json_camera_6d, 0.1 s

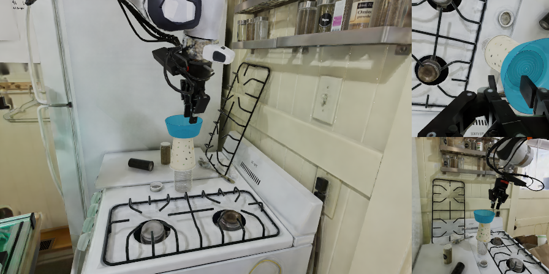R -44 -59 682, -15 85 51, -46 -52 72, 34. Camera 478, 4 -94 -33
{"arm": {"position": [-0.044, -0.059, 0.682], "rotation": [-0.876, 0.122, -0.467, -0.458, -0.516, 0.724], "gripper": 0.034}}

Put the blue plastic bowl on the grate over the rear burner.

{"arm": {"position": [-0.041, -0.064, 0.687], "rotation": [-0.881, 0.114, -0.458, -0.444, -0.529, 0.723], "gripper": 0.035}}
